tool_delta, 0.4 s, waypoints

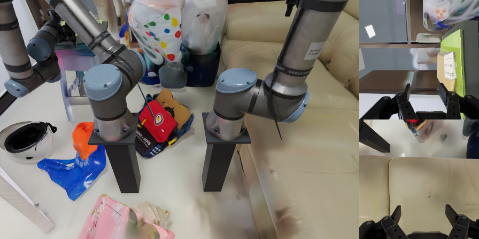R 491 288 944, 0 100 0, -3 0 100, 88. L -559 340 1054, -9 -5 99, -1 100 5, 62. Camera 589, 1 69 73, 100 -2 0

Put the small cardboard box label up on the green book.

R500500500500500500501 L501471469500500500499
